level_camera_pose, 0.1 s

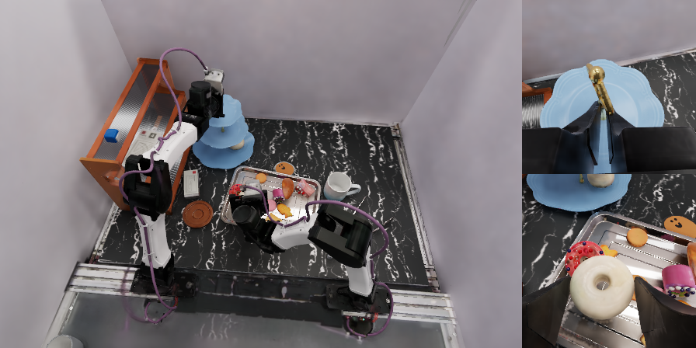R -24 880 493, -13 22 97, 99 -2 14, 69. L -130 726 790, 23 33 92, 97 0 -25, 7. Camera 973, 2 83 56, 100 -2 0
R494720373487522597599498514069 L467682448523533592597500475007

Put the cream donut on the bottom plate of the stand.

R488709381457513589590502543064 L467682448523532592597500475001
